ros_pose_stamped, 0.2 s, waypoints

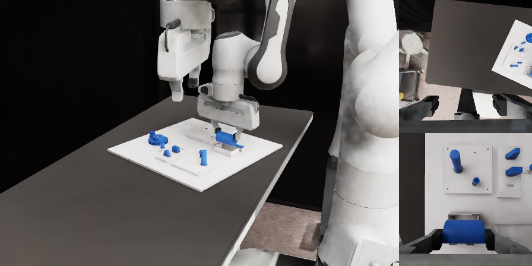R 358 -153 68, 0 -1 -100, 91 -40 0, 56. L 335 261 316, 1 1 -100, 4 -100 -1, 78. Camera 75 988 530, 29 -89 -37, -95 -31 0
right_pose: {position: {x: 0.3585, y: -0.1527, z: 0.0676}, orientation: {x: 0.838, y: 0.546, z: -0.003, w: 0.003}}
right_gripper: {position: 0.0564}
left_pose: {position: {x: 0.3349, y: 0.2610, z: 0.3156}, orientation: {x: -1.000, y: -0.019, z: -0.003, w: 0.004}}
left_gripper: {position: 0.0780}

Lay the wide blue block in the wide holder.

right_pose: {position: {x: 0.3595, y: -0.1524, z: 0.0614}, orientation: {x: 0.837, y: 0.546, z: -0.002, w: 0.002}}
right_gripper: {position: 0.0155}
